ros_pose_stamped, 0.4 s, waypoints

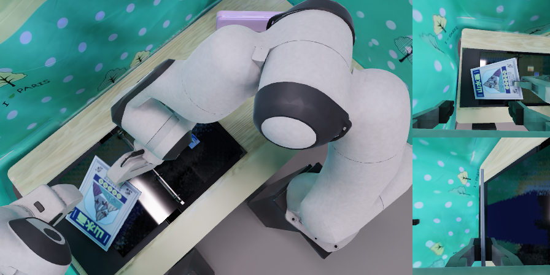R 354 142 108, -6 90 -44, 4 -44 -90, 3. L 345 293 252, 1 -9 -100, 7 -99 9, 75. Camera 146 31 1056, 16 -14 -98, -64 -77 0
right_pose: {position: {x: 0.3539, y: 0.1418, z: 0.1078}, orientation: {x: -0.847, y: -0.033, z: 0.017, w: 0.530}}
right_gripper: {position: 0.0031}
left_pose: {position: {x: 0.3446, y: 0.2931, z: 0.2521}, orientation: {x: 0.998, y: 0.035, z: 0.002, w: 0.045}}
left_gripper: {position: 0.0749}

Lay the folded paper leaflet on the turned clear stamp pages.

right_pose: {position: {x: 0.3540, y: 0.1419, z: 0.1099}, orientation: {x: -0.850, y: -0.031, z: 0.021, w: 0.526}}
right_gripper: {position: 0.0181}
left_pose: {position: {x: 0.3446, y: 0.2930, z: 0.2522}, orientation: {x: 0.998, y: 0.036, z: 0.001, w: 0.045}}
left_gripper: {position: 0.0763}
